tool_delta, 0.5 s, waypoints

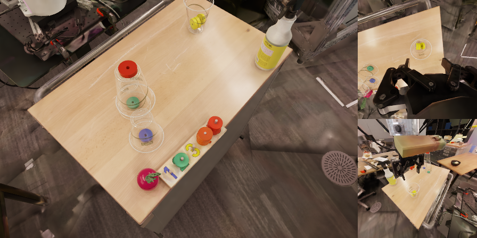R 66 382 661, -1 100 0, 84 1 54, 87. Camera 601, 1 89 45, 100 -1 0

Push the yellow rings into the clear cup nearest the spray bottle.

done
